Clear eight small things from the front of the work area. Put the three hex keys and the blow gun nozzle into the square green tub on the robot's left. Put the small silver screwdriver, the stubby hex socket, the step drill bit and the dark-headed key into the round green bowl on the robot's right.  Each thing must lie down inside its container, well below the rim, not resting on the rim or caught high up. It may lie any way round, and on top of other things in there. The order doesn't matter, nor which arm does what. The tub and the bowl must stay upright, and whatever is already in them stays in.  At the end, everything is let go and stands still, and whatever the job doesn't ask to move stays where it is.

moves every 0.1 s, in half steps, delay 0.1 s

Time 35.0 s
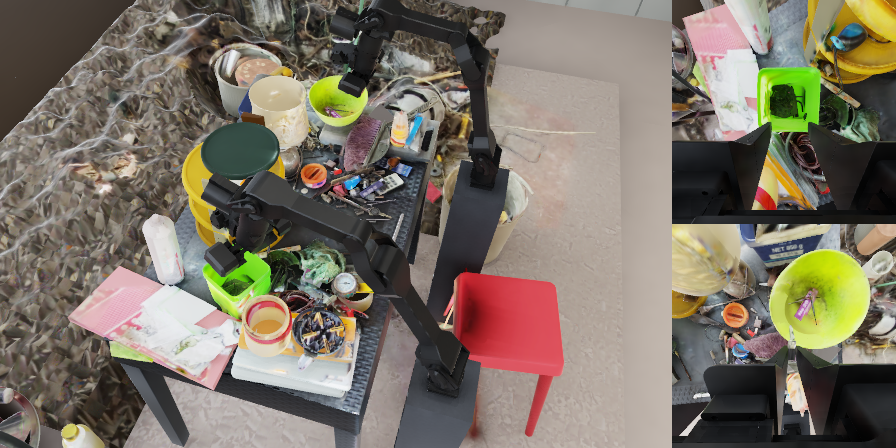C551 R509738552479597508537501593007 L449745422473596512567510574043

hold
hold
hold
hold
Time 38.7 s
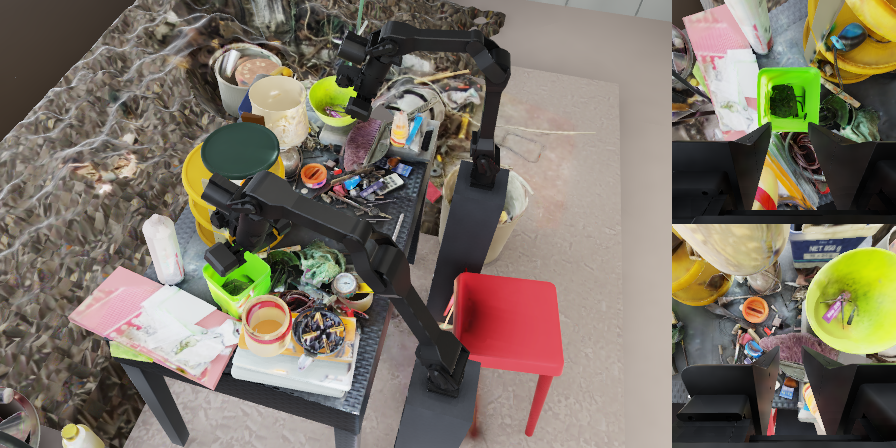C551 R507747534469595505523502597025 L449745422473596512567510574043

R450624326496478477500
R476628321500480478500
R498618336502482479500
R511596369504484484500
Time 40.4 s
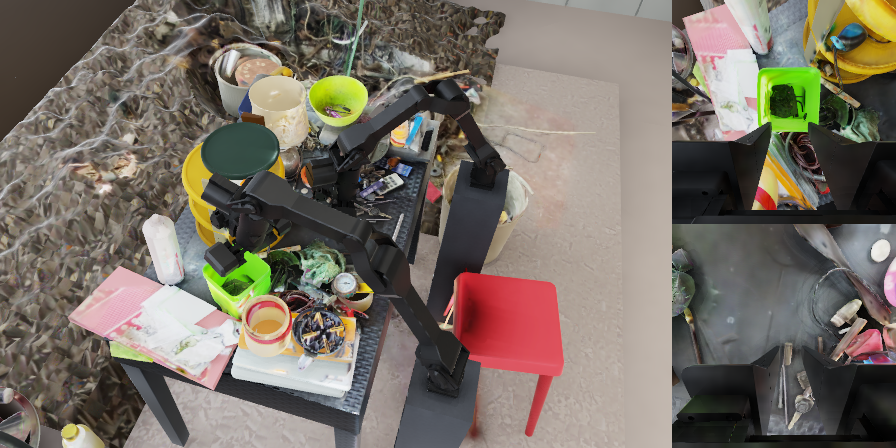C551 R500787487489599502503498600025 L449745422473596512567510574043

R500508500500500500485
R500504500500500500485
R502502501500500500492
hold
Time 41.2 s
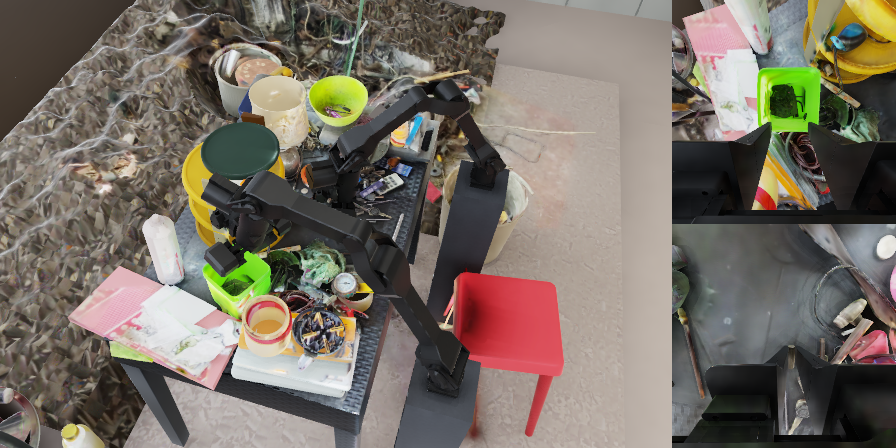C551 R500787487489599502503498600006 L449745422473596512567510574043

R506410545499508504495
R514424574499514504495
R514434589498518506495
R516434590500518506495
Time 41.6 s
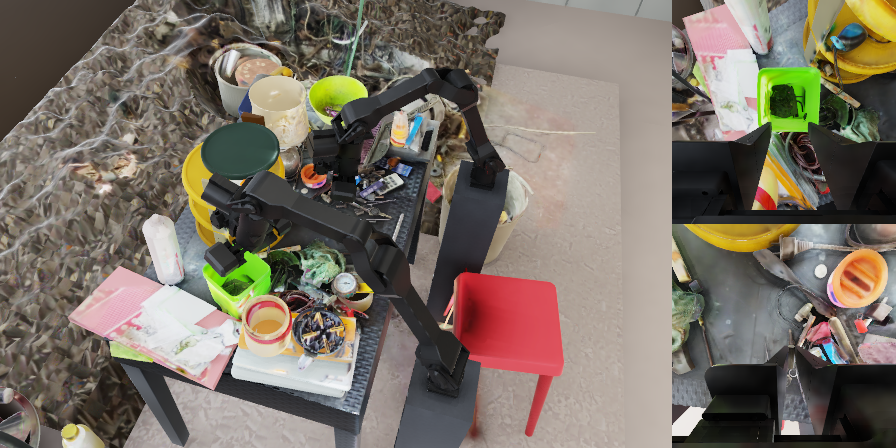C551 R501771497487599502511499599006 L449745422473596512567510574043

R515436592500518506495
R517436593500516506495
R517436593498516506495
R515434592498516506495
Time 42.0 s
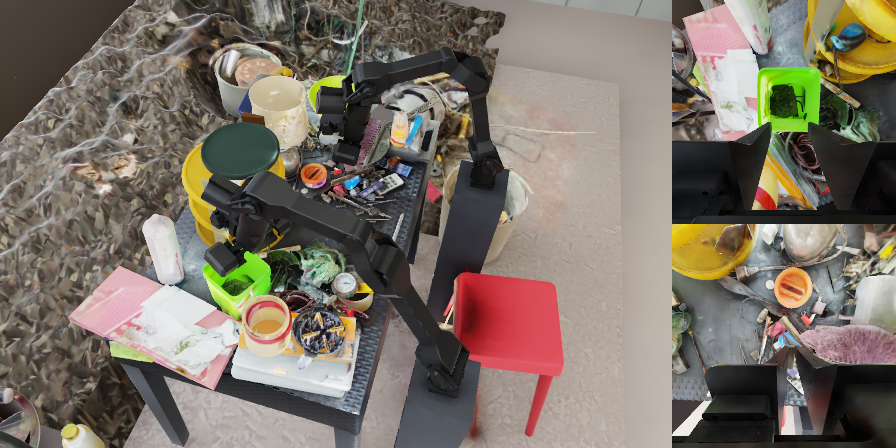C551 R504758516483598504523500597006 L449745422473596512567510574043

R516436590498518506495
R515434592500518506495
R515434594500518506495
R515434594500518506495
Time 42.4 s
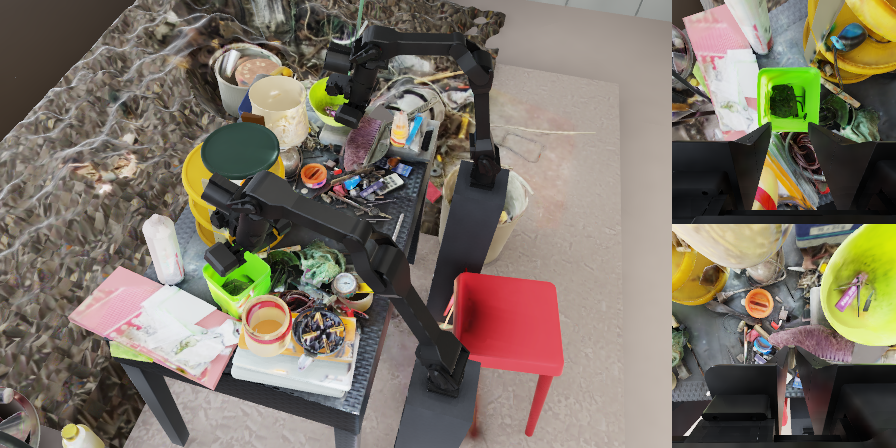C551 R507745535479598505535502594006 L449745422473596512567510574043

R509460553499510504495
R502488516
R500502496
hold
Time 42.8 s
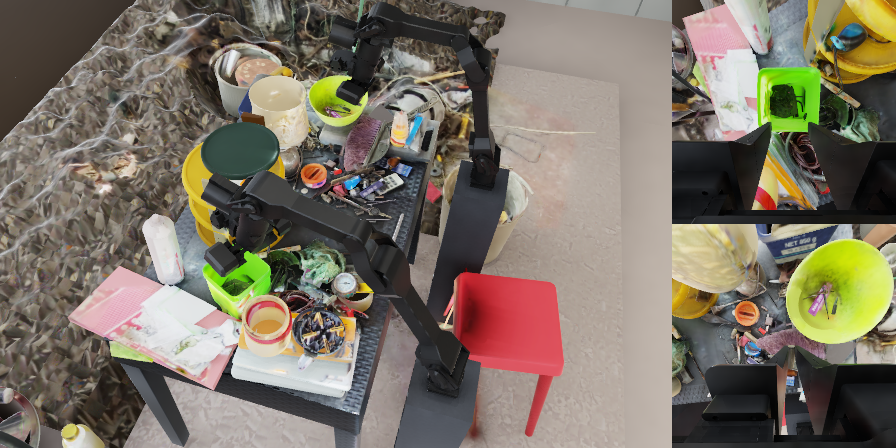C551 R509738544478597506540504591006 L449745422473596512567510574043

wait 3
R491510512
R472536545502500494495
R452570584502500490495
R447600613501500487495
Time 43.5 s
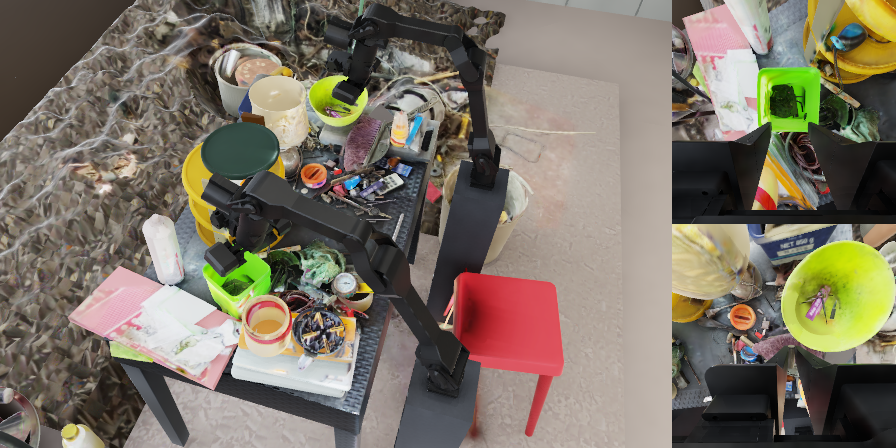C551 R505743549480598506541503591006 L449745422473596512567510574043

R456612622501500487495
R471602607500500489495
R487568572500500494495
R495530530
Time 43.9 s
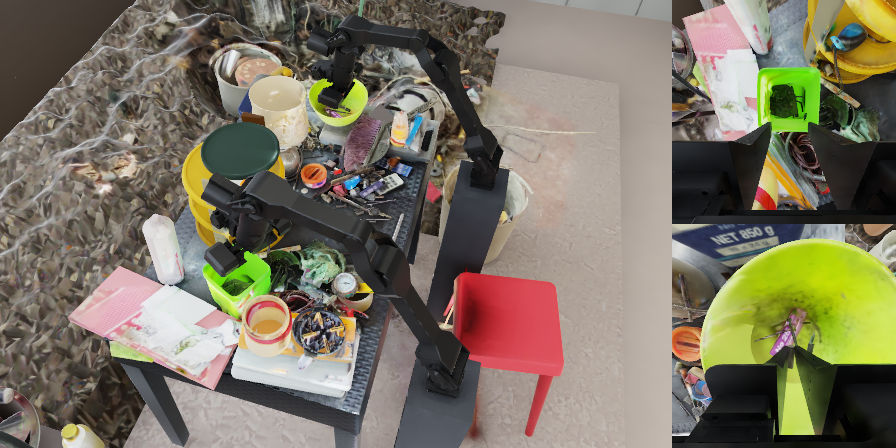C551 R498764571489599505541500591006 L449745422473596512567510574043

R498506506
hold
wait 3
R500494500500500500514
R498494499500500500514
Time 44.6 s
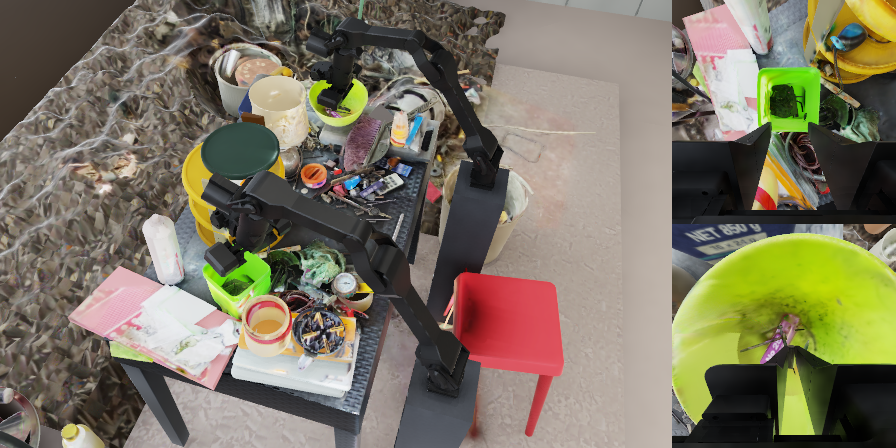C551 R498766573489599505541500591006 L449745422473596512567510574043

R507466488501500503529
R516442476502502507513
R532430450501502513508
R543436433500504517500
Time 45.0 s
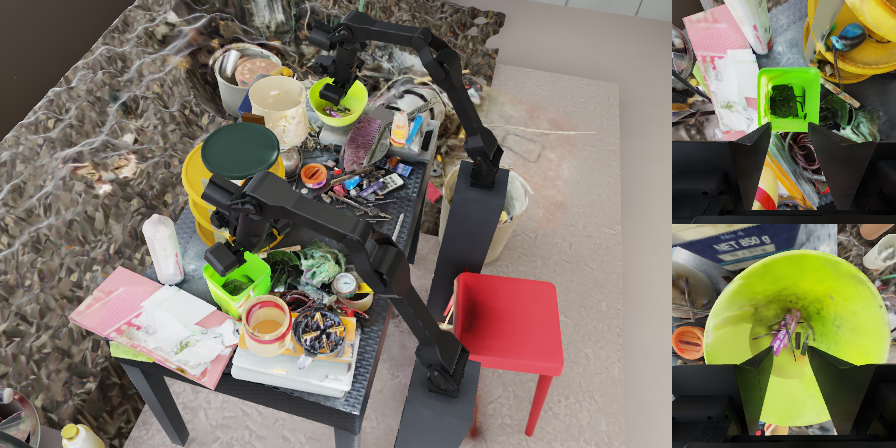C551 R500758570486599507541500591036 L449745422473596512567510574043

R552440422499506519500
R555438421501506520500
R556438419500506522500
R555438421498506521500
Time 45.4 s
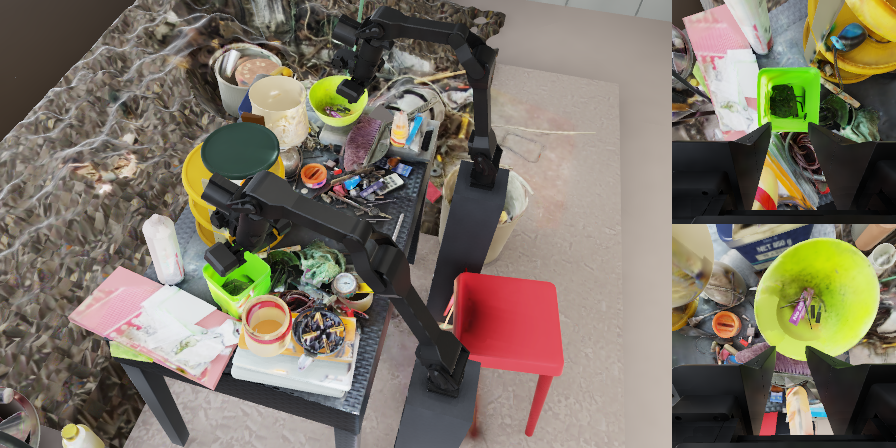C551 R510745555473596508544505590034 L449745422473596512567510574043

R556438419498506521500
R557436419499506519500
R534464451500502511500
R511490487
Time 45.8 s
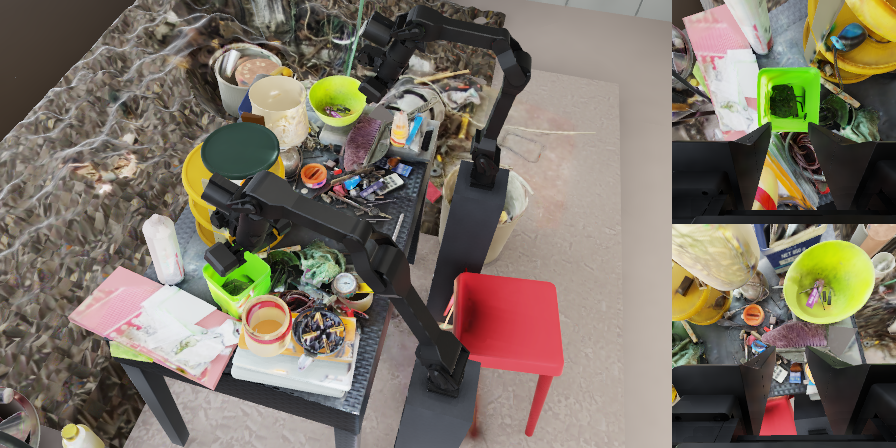C551 R520732539460591508546512588034 L449745422473596512567510574043

hold
hold
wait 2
R492514488497498497500
R473550455494492487500
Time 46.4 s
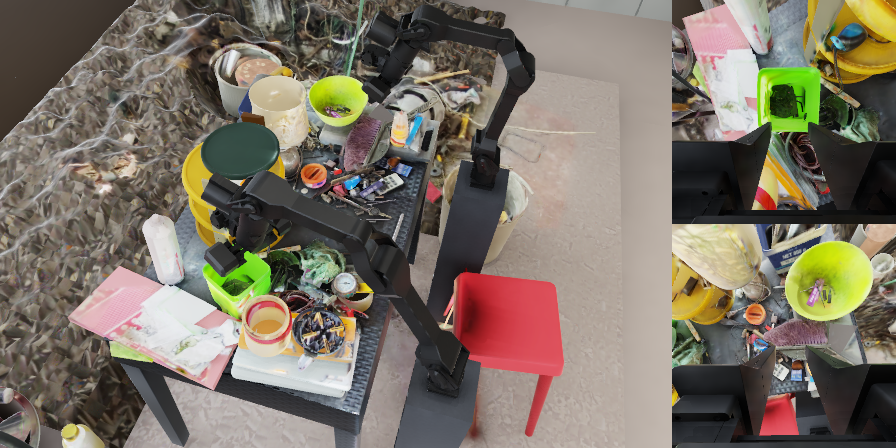C551 R521732538460591509546512588034 L449745422473596512567510574043

R458594410490484477500
R461636369490480466500
R481658346493476458500
R509662340499476459500
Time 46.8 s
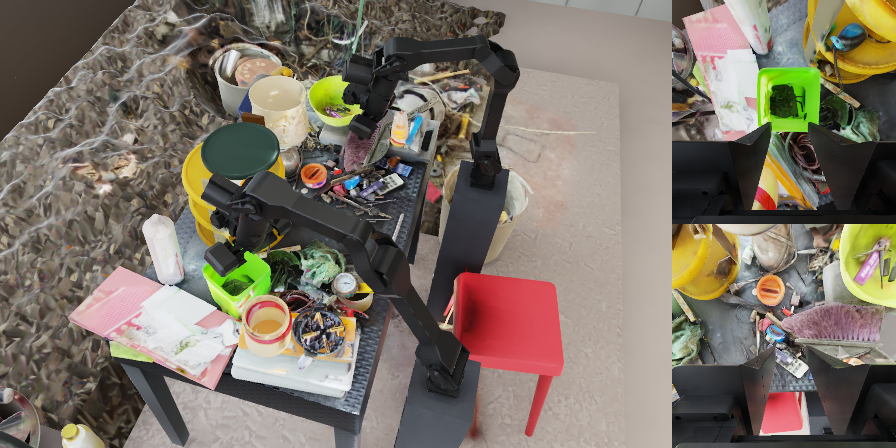C551 R515753518477597499538509592034 L449745422473596512567510574043

R535650357504478463500
R546620389505482470500
R536576435505490481500
R515530474503496493500
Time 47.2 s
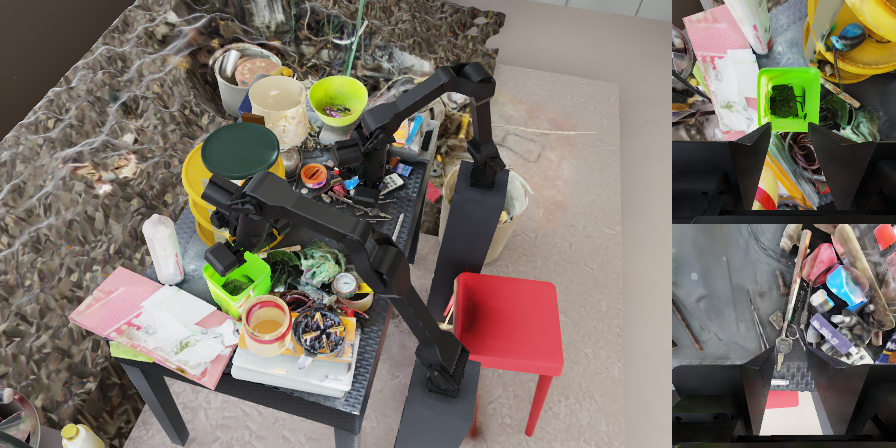C551 R521780493501600500525499597034 L449745422473596512567510574043

R502506494
hold
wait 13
R501512503500504500500
R501522503500506500500
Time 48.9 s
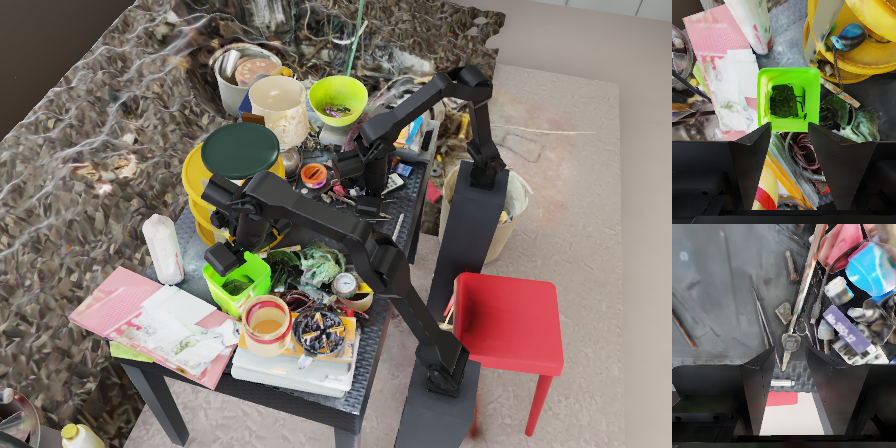C551 R522782491503600501524498597034 L449745422473596512567510574043

R502522501
R502518501
R502518501
R502518501
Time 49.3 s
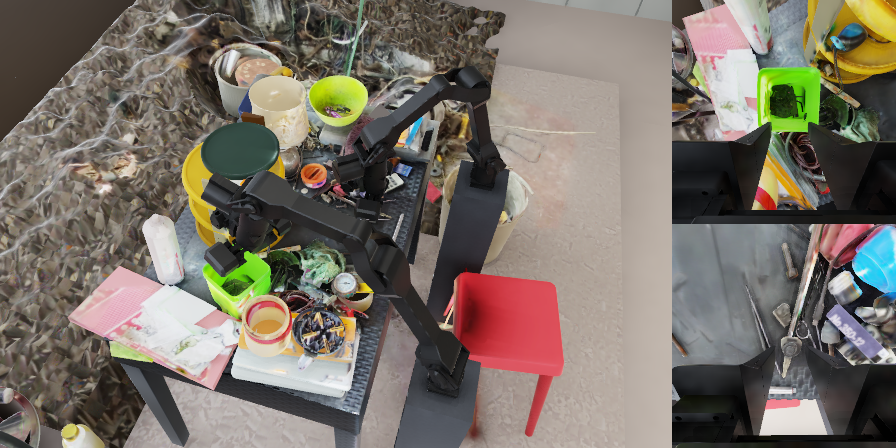C551 R522786491503600501527498596034 L449745422473596512567510574043

R500512500
R502508501500502500493
R502504501500502500493
R502502501500500500492
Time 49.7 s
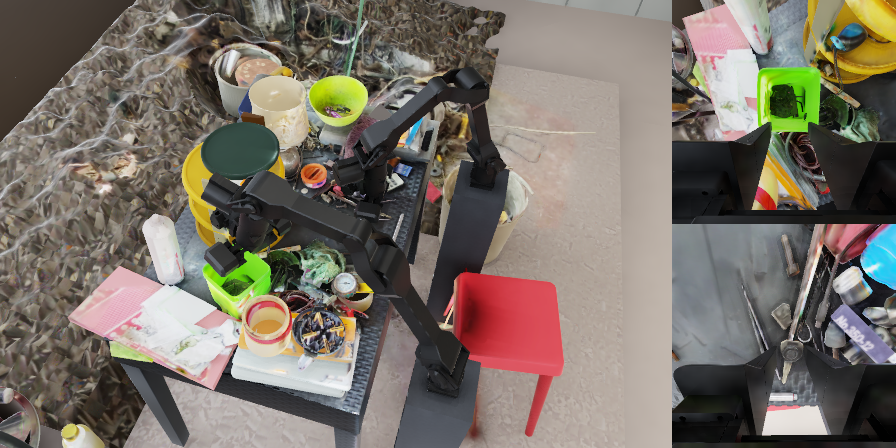C551 R523788491503600501527498596028 L449745422473596512567510574043

hold
R502500501500500500475
R502500501500500500476
R497460507500502500479
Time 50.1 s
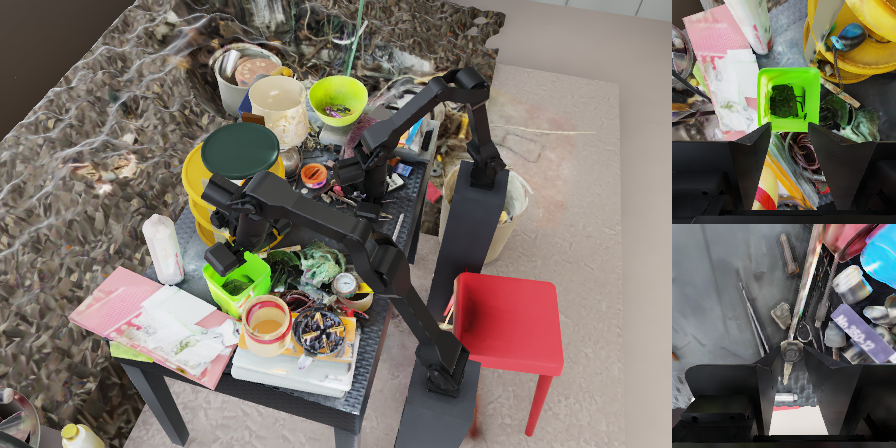C551 R523788491503600501527498596022 L449745422473596512567510574043

R496420516502502501480
R488412547502504505480
R481426576501508509490
R476436594502510512490
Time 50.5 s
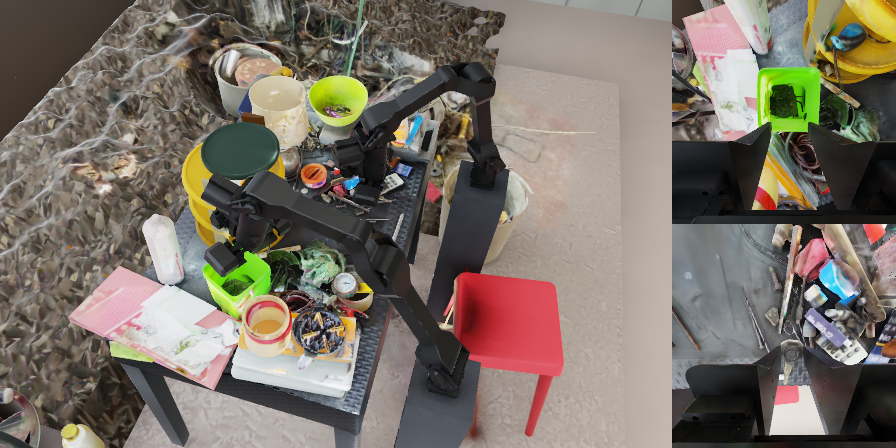C551 R521775497501600502530498595021 L449745422473596512567510574043

R476438594502510512490
R475438596502510512490
R475438596503512510490
R475438596502512512490
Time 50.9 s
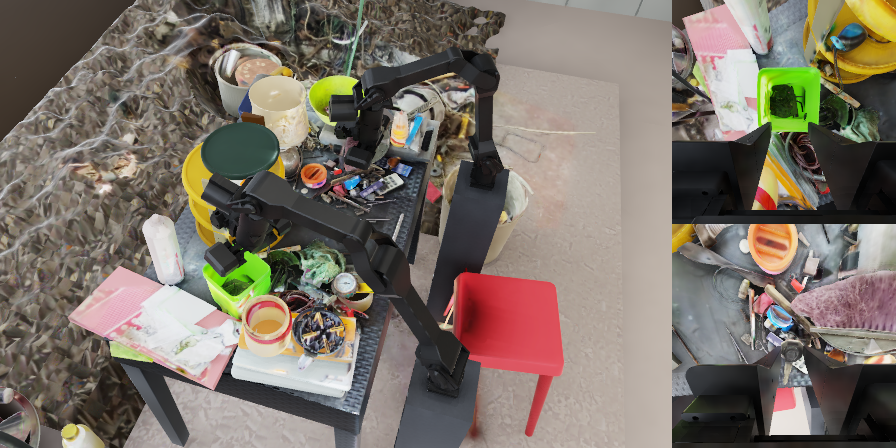C551 R516763517494600503537500593021 L449745422473596512567510574043

R475440596502510512490
R475440596503510510490
R475438596503510510490
R477438596503510510490
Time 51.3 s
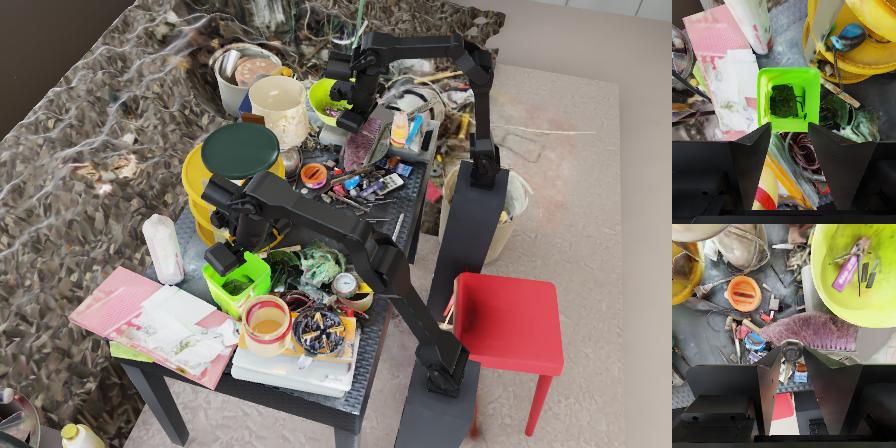C551 R511751536487599506545501589021 L449745422473596512567510574043

R476440594502510512490
R476440594502510512490
R475440596502510512490
R486464557502506505490
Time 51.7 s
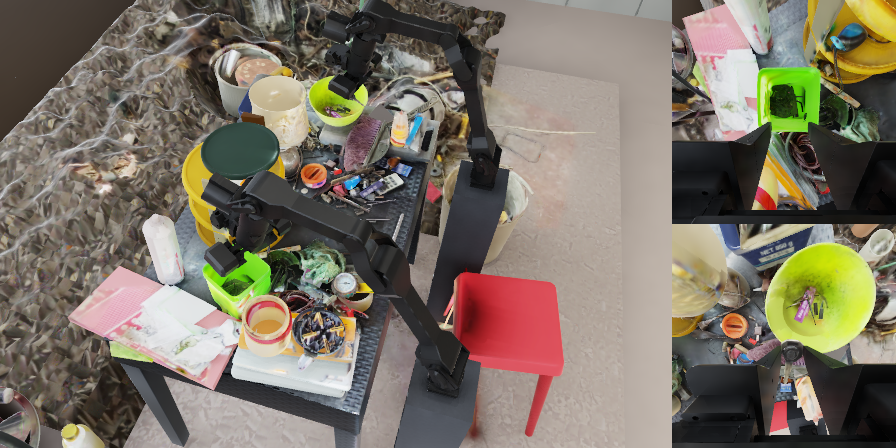C551 R506739555480598508551503586021 L449745422473596512567510574043

R495488517
R498502495
hold
hold
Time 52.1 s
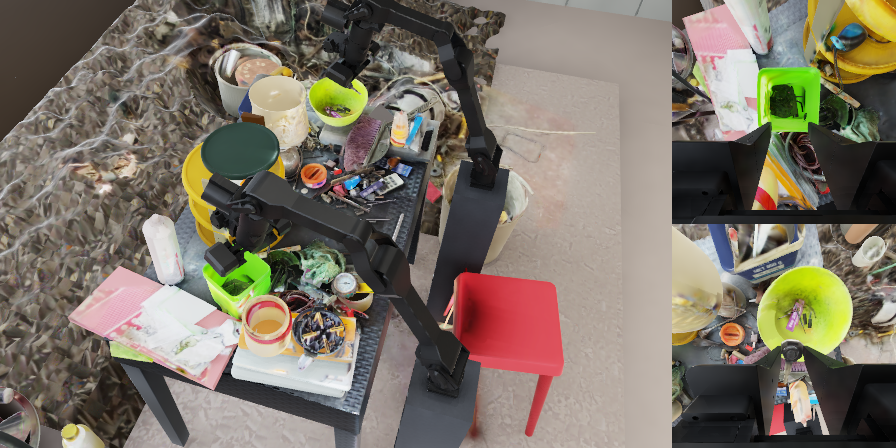C551 R504737560480598509552503585021 L449745422473596512567510574043

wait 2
R482532519499500497490
R454606562497500490490
R442674593494500483490
R460660579494500483490
R484578535497500492490
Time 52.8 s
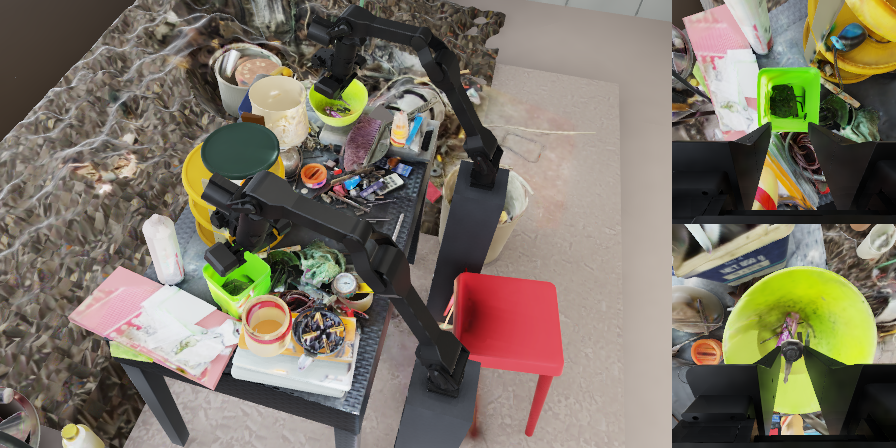C551 R497760572487599506553502585021 L449745422473596512567510574043

R495514507
hold
hold
hold
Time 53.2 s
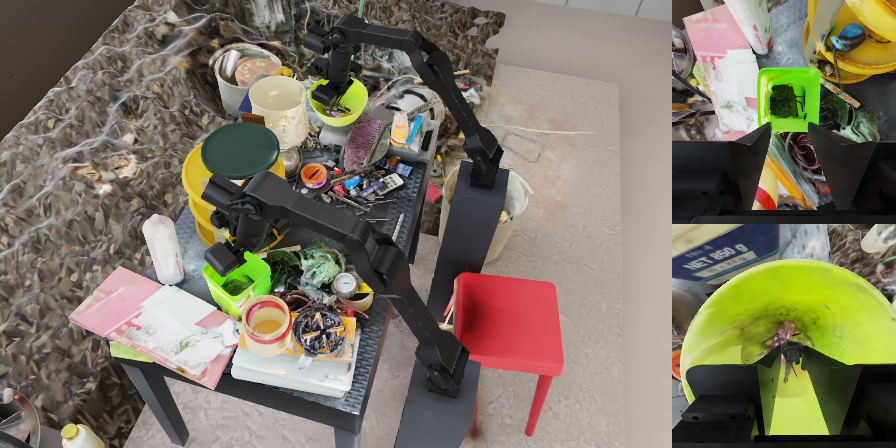C551 R496765575489599505553501585021 L449745422473596512567510574043

hold
R501498498500500500514
R500494500500500500514
R505470493501500503513
R510448485503500503500
R524436471503500508510
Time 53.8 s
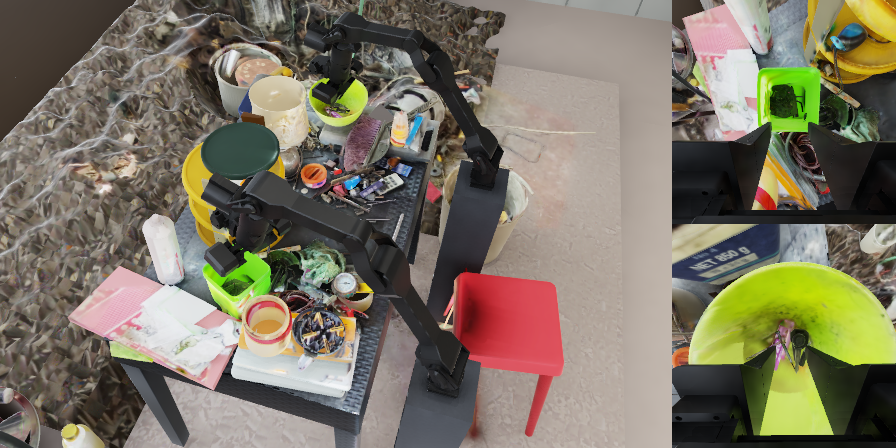C551 R497762574488599506553501585033 L449745422473596512567510574043

R535436460505500510511
R544440453504500512500
R549438451504500512500
R553436448504500512500
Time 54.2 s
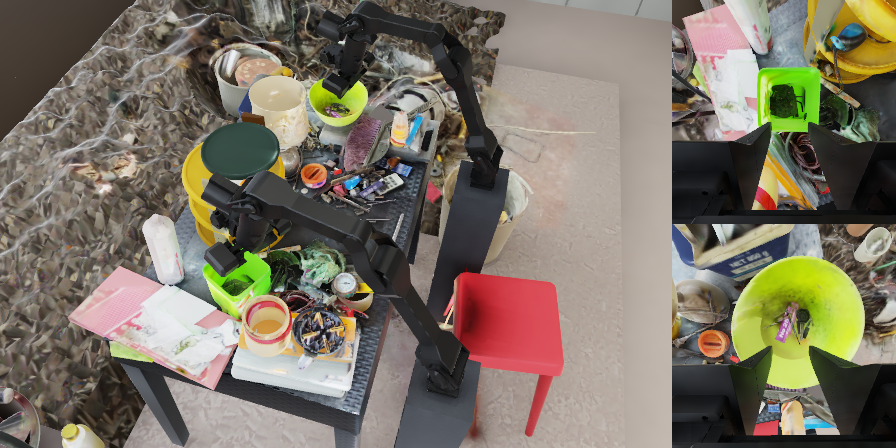C551 R504749566481598508552503585042 L449745422473596512567510574043

R551436447504500512500
R530460469503500510500
R510488491
hold
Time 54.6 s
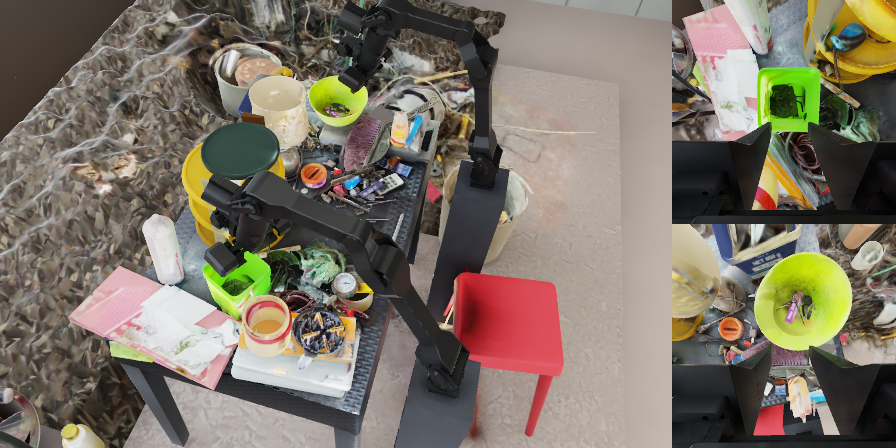C551 R511738558474596510552505585042 L449745422473596512567510574043

hold
hold
hold
hold
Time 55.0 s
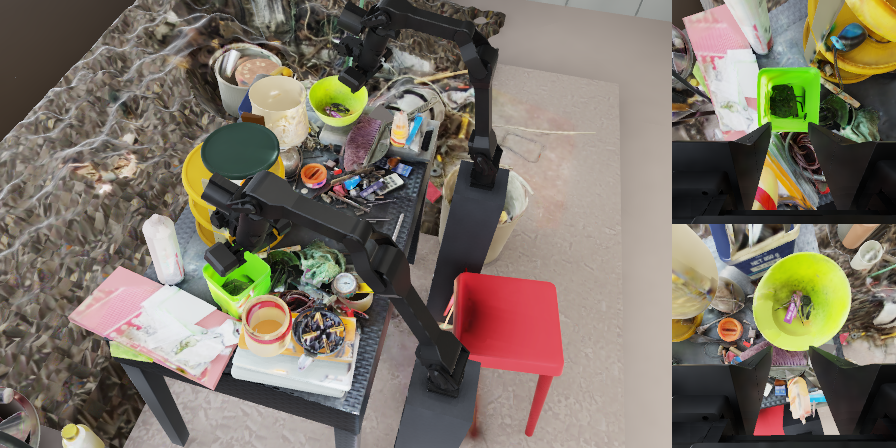C551 R511738558474596511552505585042 L449745422473596512567510574043

hold
hold
hold
hold
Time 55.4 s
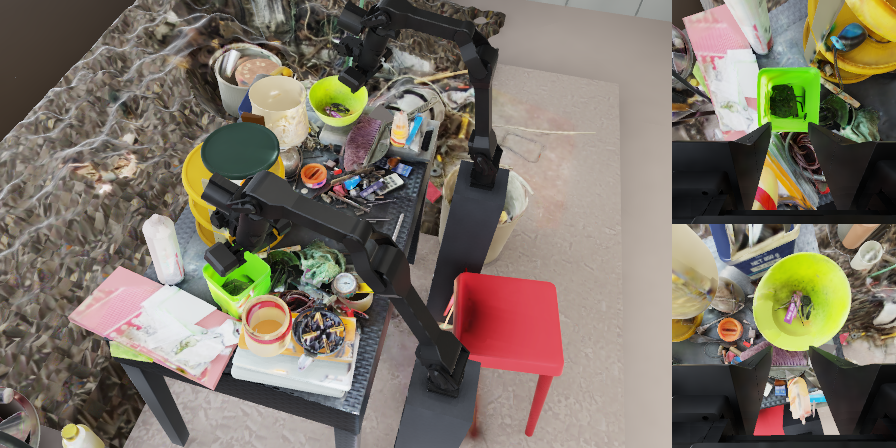C551 R511738558474596511552505585042 L449745422473596512567510574043

hold
hold
hold
hold
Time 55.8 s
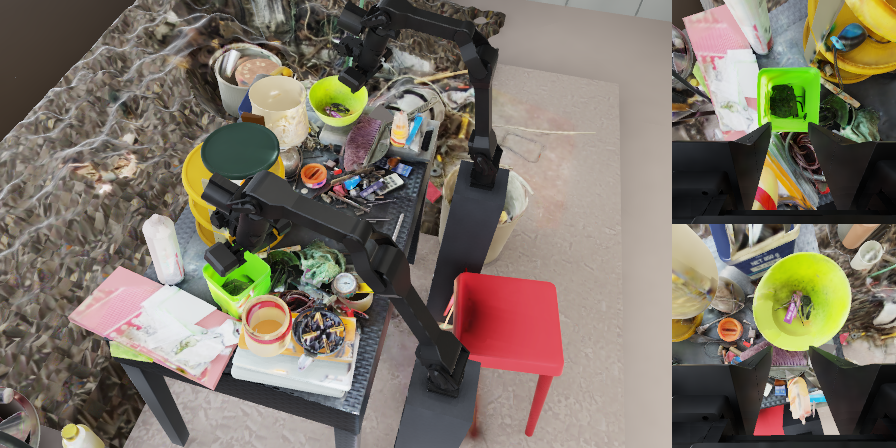C551 R511738558474596511552505585042 L449745422473596512567510574043

done
